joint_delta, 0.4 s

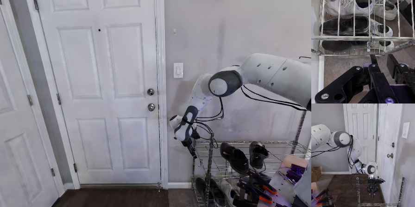R joints 9 65 -10 -90 -12 134 -39, 555 -68 -135, -31 -33 -89, -78 62 4, 22. Camera 55 616 499, 79 -55 -26, -58 -81 -4

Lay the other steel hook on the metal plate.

R509507495503484511526501
